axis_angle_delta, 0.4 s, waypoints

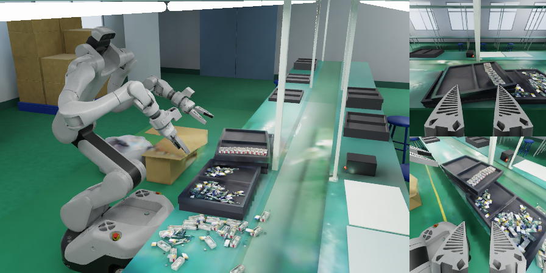R 475 -94 206, 33 47 -82, 82 -57 0, 72. L 468 287 245, 87 1 -49, 0 -100 0, 107. Base. Camera 1161 -1638 886, -33 88 -34, 94 35 0

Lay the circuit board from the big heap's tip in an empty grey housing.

right position: 0.0 0.0 0.0; gripper: 7.2
left position: 0.0 0.0 0.0; gripper: 10.8
base: 1.8 -0.6 0.0
